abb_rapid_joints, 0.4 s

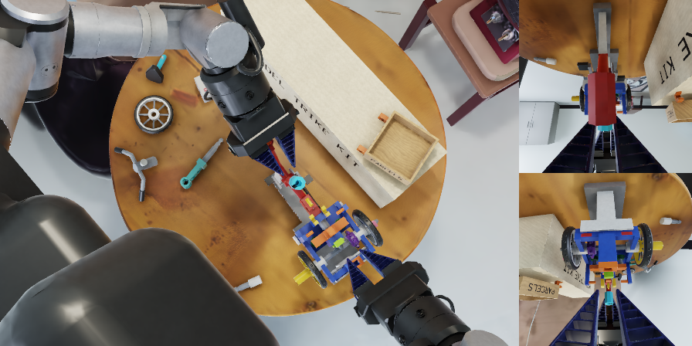R joints -64 -59 108 -85 -4 -22 136, 310 -117 200, 8 65 -75, -99 12 0, 24. L joints -39 44 -56 -68 111 52 5, 329 79 191, -7 -67 -74, 99 -10 0, 23. Camera 166 -33 1312, 11 12 -99, 74 -67 0
T_ROB_R: MoveAbsJ [-64.1,-59.0,108.1,-84.6,-3.7,-22.0,136.4], vmax, fine, tool0;
T_ROB_R: g_MoveTo 24.3;
T_ROB_L: MoveAbsJ [-39.4,44.4,-55.8,-68.4,110.9,52.5,4.9], vmax, fine, tool0;
T_ROB_L: g_MoveTo 22.5;

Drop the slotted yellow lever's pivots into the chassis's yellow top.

T_ROB_R: MoveAbsJ [-64.2,-59.7,108.3,-84.4,-3.6,-23.3,136.4], vmax, fine, tool0;
T_ROB_R: g_MoveTo 24.7;
T_ROB_L: MoveAbsJ [-39.4,45.6,-56.2,-70.1,110.3,51.2,1.7], vmax, fine, tool0;
T_ROB_L: g_MoveTo 22.2;
